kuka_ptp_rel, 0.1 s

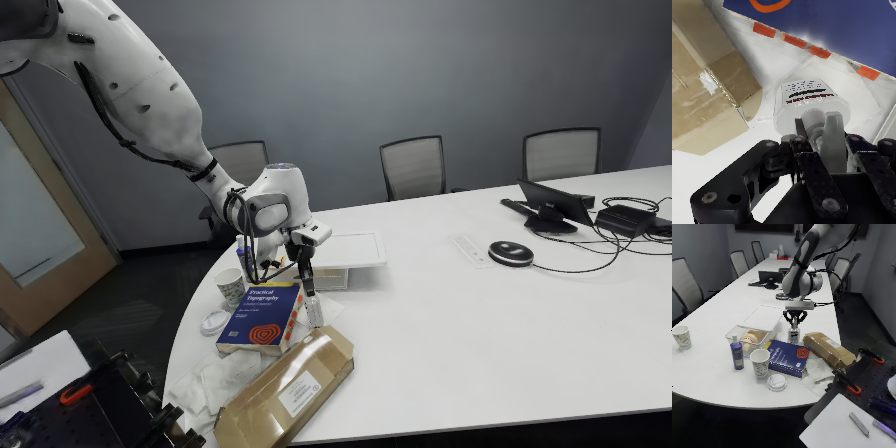R joints 2 38 -10 -118 8 156 29, 576 -90 124, -1 -3 -100, 69 72 -2, 24. Camera 203 -475 587, 72 52 -46, 54 -84 -10

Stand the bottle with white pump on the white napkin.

PTP_REL {A1 0.41, A2 0.06, A3 -0.34, A4 0.06, A5 -0.02, A6 -0.03, A7 0.17}
GRIP(0.0)
